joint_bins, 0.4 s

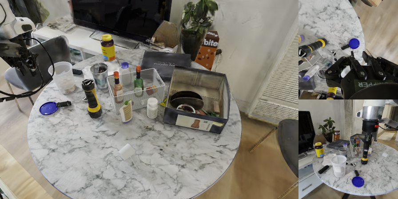R joints 14 -4 25 -142 0 143 6, 369 300 247, 3 1 -100, -53 85 -1, 35. Camera 133 -467 742, 58 41 -70, 60 -80 2

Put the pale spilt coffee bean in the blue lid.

134 160 128 146 105 136 141 90
